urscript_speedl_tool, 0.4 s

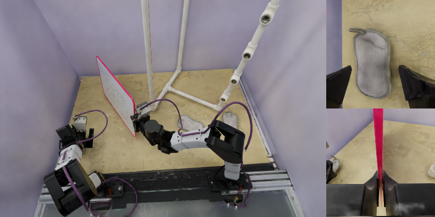R -158 720 440, -61 6 79, 79 17 59, 5. L -460 867 381, -29 71 65, 95 30 10, 89. Camera 915, -1 83 56, 100 2 0

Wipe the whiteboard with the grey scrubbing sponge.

speedl(in_tool([-0.040, 0.029, -0.013, -0.03, -0.03, 0.70]), a=5) # right
rq_move(255) # right
speedl(in_tool([-0.023, 0.013, 0.015, -0.04, -0.03, 0.02]), a=5) # left
rq_move(1) # left
